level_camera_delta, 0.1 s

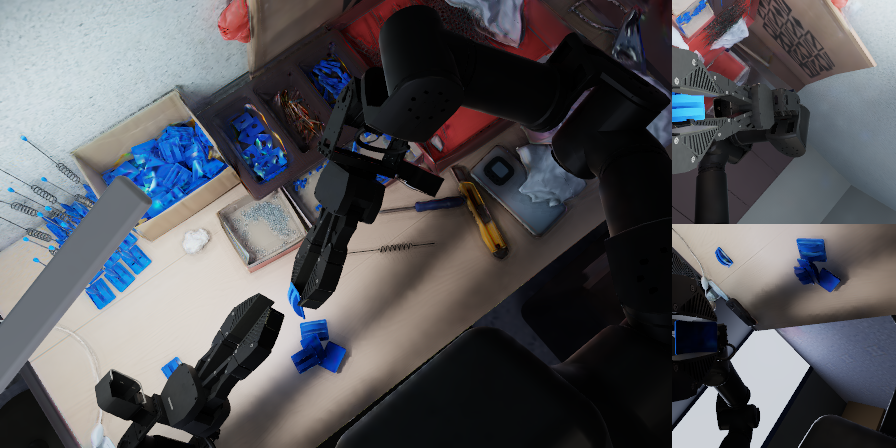R -40 737 84, -38 42 -82, 37 -74 -56, 30. L -89 718 58, 62 -21 75, 46 -68 -57, 30. Camera 943, 0 97 23, 100 0 0

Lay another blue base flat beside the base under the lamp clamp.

R500492501507491506495 L500500500500500500501
